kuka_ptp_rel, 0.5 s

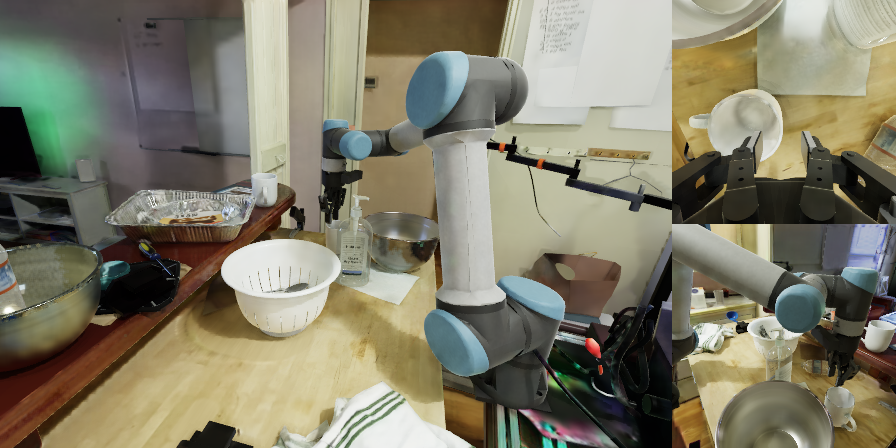R joints -231 -71 92 -111 -90 147, 484 -384 143, 0 1 -100, 31 95 1, 36. Camera 247 613 529, 20 -91 -37, -97 -23 4

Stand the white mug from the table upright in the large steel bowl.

PTP_REL {A1 0.07, A2 0.21, A3 0.38, A4 -0.61, A5 -0.02, A6 0.05}
GRIP(35.8)
